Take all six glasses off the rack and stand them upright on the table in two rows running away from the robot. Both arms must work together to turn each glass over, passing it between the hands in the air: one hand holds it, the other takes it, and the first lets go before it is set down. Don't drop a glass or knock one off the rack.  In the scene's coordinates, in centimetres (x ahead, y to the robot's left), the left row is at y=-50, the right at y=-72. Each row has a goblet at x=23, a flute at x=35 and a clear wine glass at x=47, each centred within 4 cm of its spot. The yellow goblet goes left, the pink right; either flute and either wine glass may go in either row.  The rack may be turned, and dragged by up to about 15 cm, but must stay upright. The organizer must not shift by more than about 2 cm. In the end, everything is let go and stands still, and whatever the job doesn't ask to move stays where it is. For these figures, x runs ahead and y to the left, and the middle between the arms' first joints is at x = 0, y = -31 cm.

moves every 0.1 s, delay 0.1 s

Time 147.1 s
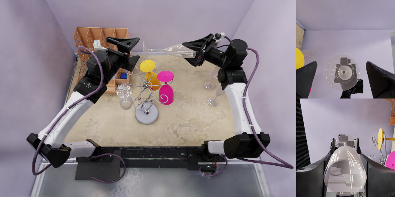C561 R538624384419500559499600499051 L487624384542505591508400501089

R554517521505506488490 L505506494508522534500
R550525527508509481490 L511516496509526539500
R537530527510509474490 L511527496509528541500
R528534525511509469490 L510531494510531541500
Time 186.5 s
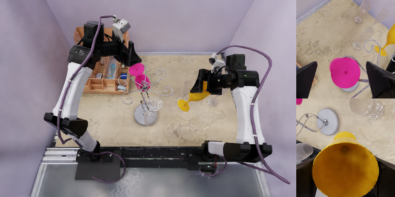C561 R559672359456578544590540519080 L486637387578538550559481422088

R488569503515487465490 L509513489509515510500
R490562503514488475490 L509512491506513508500
R491555502512490484490 L509511492505511506500
R497541504510494491490 L509510493503509504500
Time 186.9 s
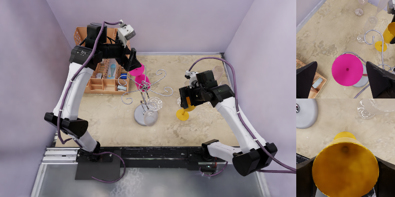C561 R551695355472585545591508541080 L487640385579542544550496413088

R498531504508496494490 L508509493502508503500
R499522504506497496490 L507510493500506502500
R500518502504497497490 L507511493499506502500
R503515500502499497490 L507511493497505501500
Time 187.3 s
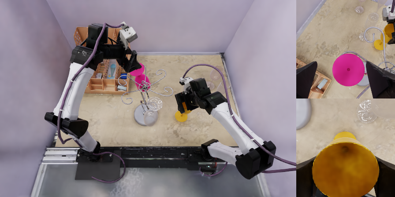C561 R550701356474583548590503543080 L488641385580542543547501412088

R504514498501499497490 L507509493497504500500
R504512497 L507509493496504500500
R505512496 L507509493496504500500
R505511495 L506508493497504500500
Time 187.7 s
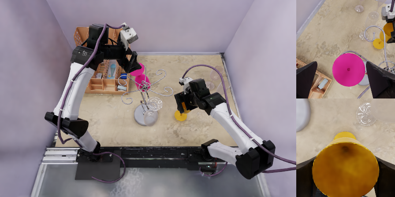C561 R549702357473582550590503543080 L488641384580543542546502411088

R505511495500499497490 L506508494497503500500
R505511495499499497490 L503507496497502500500
R504510495 L501502498
R503505497
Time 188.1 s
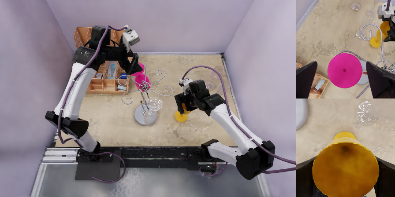C561 R550704356474583549590502544080 L489643383581544539543500410088

R501502499
hold
hold
hold
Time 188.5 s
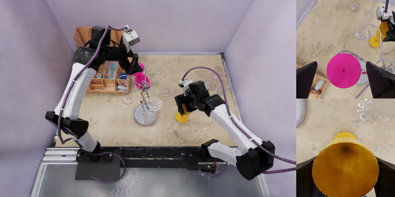C561 R551705356475583549590500544080 L489644383581544538543499410088

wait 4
R500503500
R500506500
R500507500
R500509499
R500508500
R500508500
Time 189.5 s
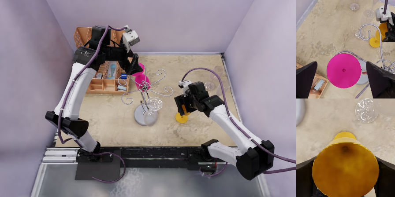C561 R551707356475584549590500544080 L489644383581544538543499410088

R500508500
R499508501
R499507501
R500509500
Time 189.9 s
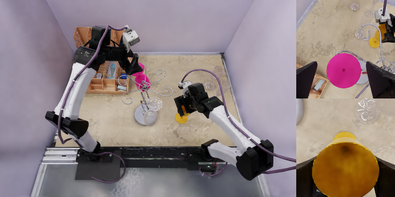C561 R551709356475583550590500544080 L489644383581544538543499410088

R500512498
R501513497
R500500500500500500490
R500500500500500500490
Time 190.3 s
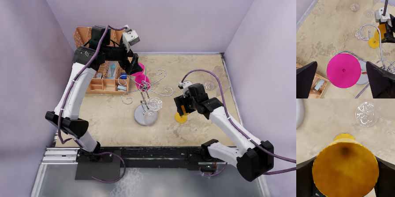C561 R550709357474581553590500544080 L489643383582544538543499410088

hold
hold
R500501499499500500514 L500508499
R500501499499500500509 L500515498500501500500
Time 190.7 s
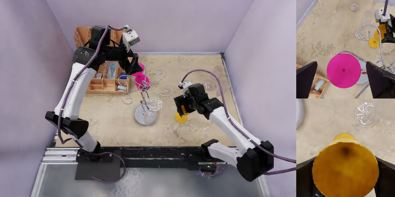C561 R550709357474581553590500544080 L489643383582544538543499410088

R500501499499500500509 L500524498
L501526498
R503492494 L502519500504501498500
R505484489 L502513501505501498500
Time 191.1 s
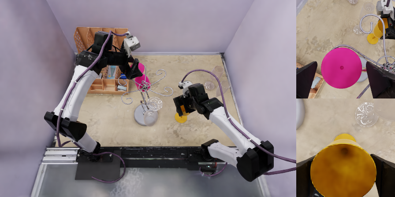C561 R550709357474581553590500544088 L489653381581547536543495410088

R508475483 L502505503506501497500
R509467481 L502501503505501498500
R508465483 L502500502505501498500
R508471484 L502500501504501498500
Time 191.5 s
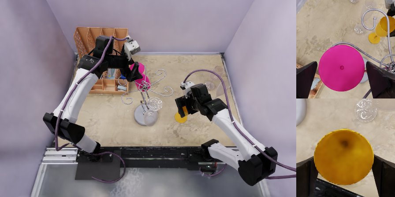C561 R552703353474581553590500544088 L489655382581546536543497410088

R506482487 L501501500504501498500
R506486488 L501500500503501499500
R505486490 L501499499503501499500
R504483491 L501498499503501499500
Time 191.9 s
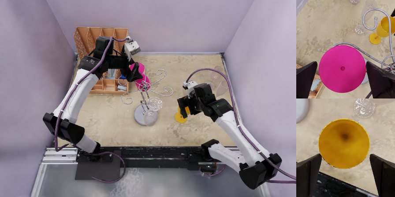C561 R553699350474581552590500544088 L489656382581546537543497410088

R503482492 L501498500503501499500
R503483493 L500499499503501499500
R503484493
R503484493
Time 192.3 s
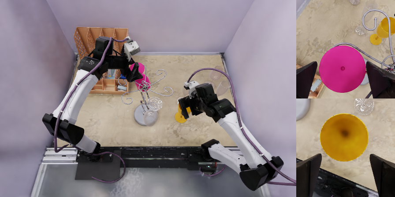C561 R554696348474582552590500544088 L489656382581544538542499409088

R502486494
R502488496
R501490497
R500491498 L500502500
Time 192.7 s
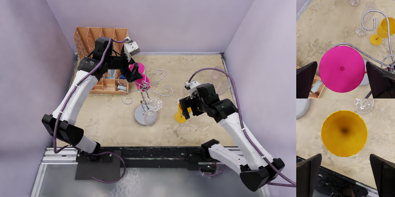C561 R555695347475582551590500544088 L489655382582543538542500409088

R500490499 L500502500
R500491500 L500502500
R500492500
R500496499
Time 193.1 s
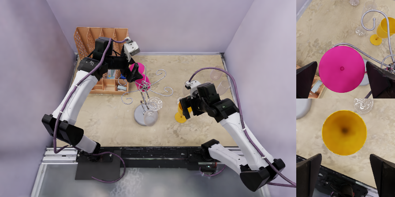C561 R555693347474581552590500544088 L489655382582543537542500409088

hold
hold
hold
hold
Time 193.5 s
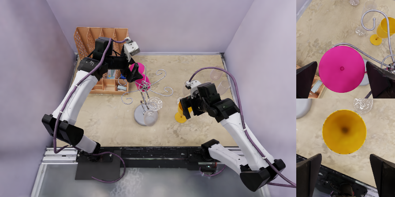C561 R555693347474582552589500545088 L489655382582543537542500409088

hold
L500501500499500500460
L500501500499500500460
L500501500499500500460
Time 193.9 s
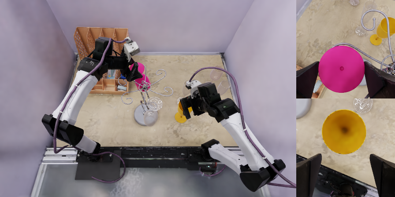C561 R555693347474582552590500545088 L489655382582543537541500409075

L501501500499500500460
L500501500499500500460
L501501500499500500460
L498495500501500499490
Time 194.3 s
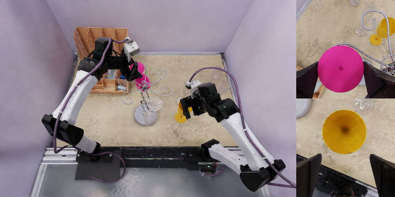C561 R555693347474582552589500545088 L490655382582543537541500409075

L497488499503499499490
L496482500506499498490
L496476501508499497490
L496472503510498497490
L496468505512498496490
L496467507514498495490
L497467509516497495490
L498470510516497495490
L499475510514497496490
L500483509510497497490
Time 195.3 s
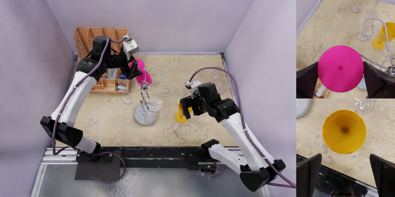C561 R555693347474582552589500545088 L490650383584536541541507409075

L501487509508497498490
L501489507506497499490
L500490506505497499490
L498491506505497499490
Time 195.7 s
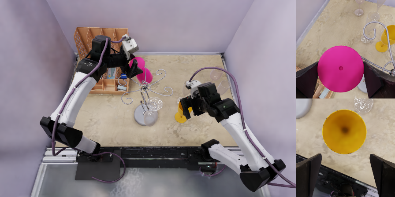C561 R555693347474582552589500545088 L490649384584535542542509410075

L498490506505497499490
L498491506505497499490
L498491505505497499490
L498492504504497499490
L499493502503498499490
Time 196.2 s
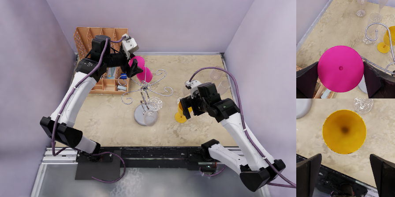C561 R555693347474582552589500545088 L490648385583533545543511411075

L499495500
L499495500
L499496500
L499497500
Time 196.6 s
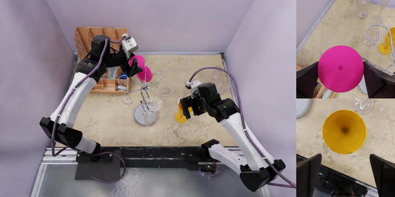C561 R555693347474582552589500545088 L490647385583532545544512411075

hold
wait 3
R501497502500501501500 L504501500
R501493503500502502500 L508501499
R500488508500506508500 L510501499
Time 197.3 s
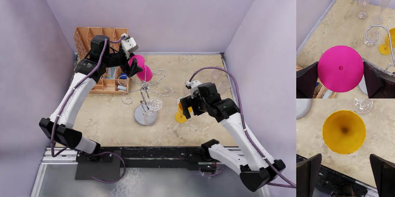C561 R555692347474581552590500544088 L490647385583532546544513411075

R498486511500509513500 L512502497
R495484518499514520500 L511503496
R491480523499517527500 L510504494
R489472531500520534500 L507504491
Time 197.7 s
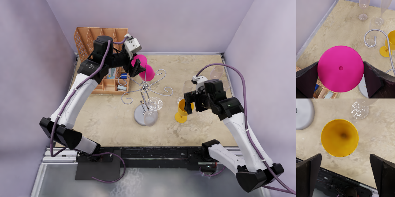C561 R557687351471577557593510534088 L493646385583531547545515412075

R488467535501521539500 L506504487
R489460537502521542500 L503503483
R491456537503519544500 L502502480
R495451536504517545500 L500501479
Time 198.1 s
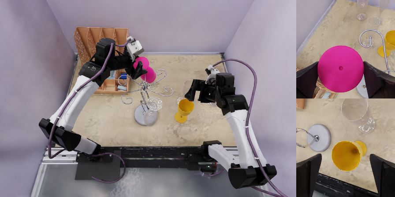C561 R557677363462562568589544510088 L495647381583531547545514412075

R500447535505515546500 L499502479
R505442531505512546500 L495503480
R509439528506510546500 L492504481497500501490
R515436520506507545500 L487505485497500501490
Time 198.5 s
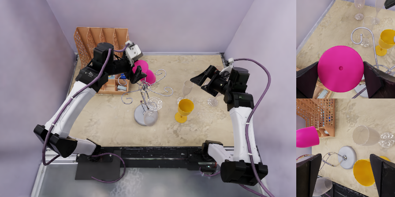C561 R562665372456544578569572498088 L494646376583530547545515412075

R518435514506504545500 L483506488496501501490
R522436505505500543500 L478509493495501501490
R523437499504497541500 L475511497495501502490
R519444492502494535500 L474513501494502502490
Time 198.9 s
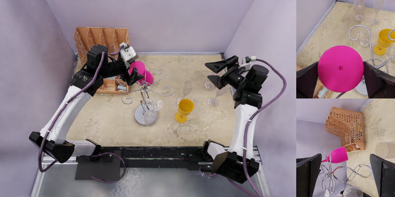C561 R571648378454520586534594497088 L490644373583528548546515412075

R515451487501492529500 L473512505495502503490
R507462486500491522500 L476509509497502503490
R503472487499491517500 L480507513498502502490
R499481491498492513500 L489506512498504502490
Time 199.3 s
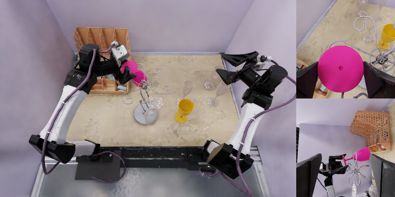C561 R579634376449504586509600500088 L482645376582530550548514413075

R498487494498494510500 L493505513496505501490
R498491497497496507500 L496505512496505501490
R498494498497497505500 L497504510496504501490
R499497500497498504500 L499505504496504501490
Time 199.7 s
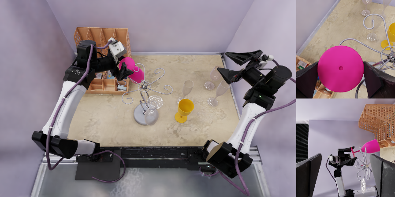C561 R578630373445500584502600501088 L479646381582530550547515413075

R500501501497499504500 L500504500496504501490
R501504502497500504500 L500504498496504501490
R501505502497500503500 L499504498495503501490
R501505502497500503500 L499504499495503500490
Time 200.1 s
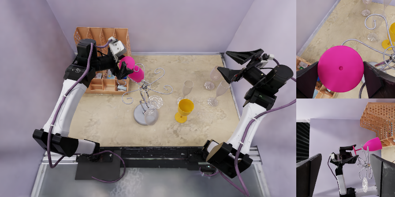C561 R578628373444499583501600501088 L479645382582530549546516413075

R501506502497500502500 L499506499495503500490
R501505502497500502500 L499506499495502501490
R501505502497500502500 L500506497496502501490
R501505502497500502500 L501502497
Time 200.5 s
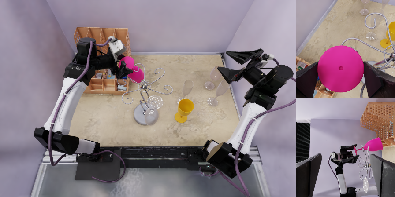C561 R578628373444499583500600501088 L479646382583531547545513412075

R501505502 L500500497
R500504501 L500499499
R500502501
hold
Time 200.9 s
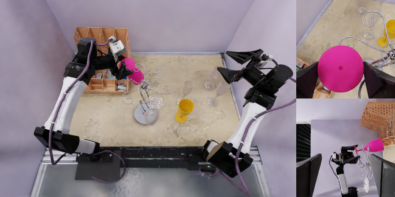C561 R578629373444500583499600499088 L479647381583533545544511411075

hold
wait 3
L498498506
L496497510
R499498500 L491494522501499498490
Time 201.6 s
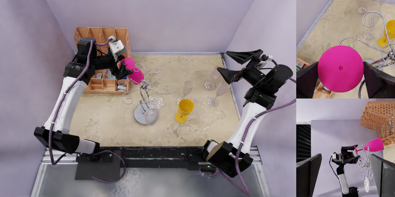C561 R578629373444501583498600498088 L478646382583532545544512411075

R499495500 L488493530501498496490
R493490502501498499500 L483485541500496490490
R487485503501496499500 L482475548500495484490
R475480506502493499500 L483462546498493476490
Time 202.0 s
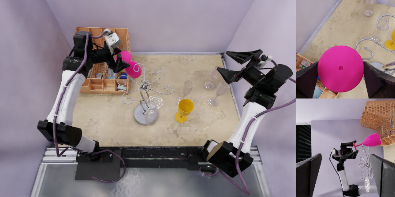C561 R578630374443501582497600497088 L473644391582529549548510413075

R466477508503492498500 L485454540496492471490
R457479511503491498500 L489454525491493468490
R452480515502491499500 L492452516488493467490
R447483518502491499500 L494456507484494466490
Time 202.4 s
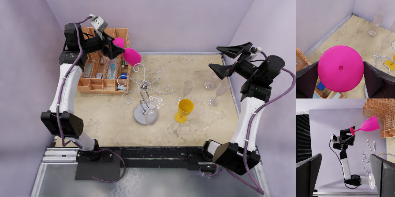C561 R563625377431501573498600496088 L466634404581510557558490419075

R445485520502492499500 L494463503480494466490
R443486520503493498500 L495471500475494466490
R442487520504494498500 L494479499471494466490
R442487520505496499500 L494485497468494465490
